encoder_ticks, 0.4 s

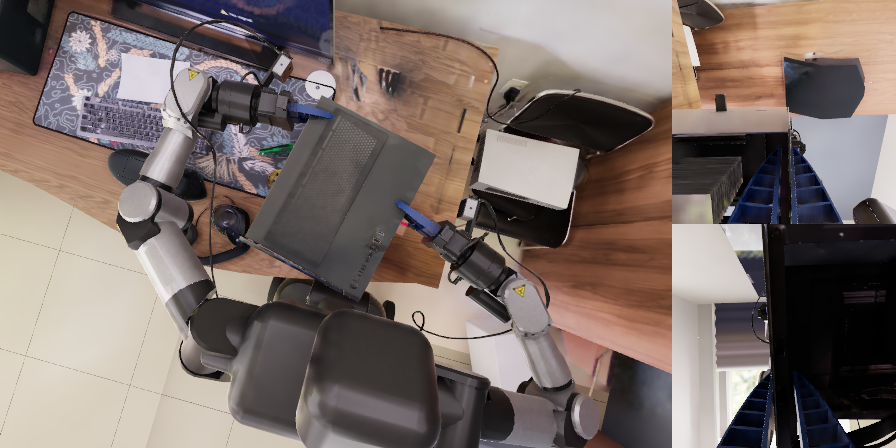R joints 1 -66 5 -133 39 -28 101, 324 -58 366, 39 92 -2, -2 -2 -100, 20. L joints -57 63 -44 -59 -12 -79 -82, 467 141 372, 9 -100 0, 0 0 100, 8. Camera 215 54 1076, 6 1 -100, 26 -96 0
2055,1293,2110,530,2486,1724,3199,20,1403,2768,1543,1380,1909,1149,1110,8

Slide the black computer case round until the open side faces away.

2053,1292,2117,522,2484,1720,3203,45,1404,2768,1543,1379,1909,1151,1110,40
